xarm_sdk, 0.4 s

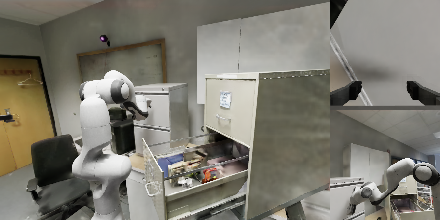R 614 245 491, 91 3 -41, 38 -42 82, 77. Camera -338 -563 783, 81 54 -23, 54 -84 -5
arm.set_servo_cartesian([614.4, 244.6, 490.7, 116.2, -23.1, 80.7])
arm.set_gripper_position(836)

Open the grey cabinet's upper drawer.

arm.set_servo_cartesian([616.9, 241.6, 554.7, 101.7, -6.7, 92.6])
arm.set_gripper_position(850)
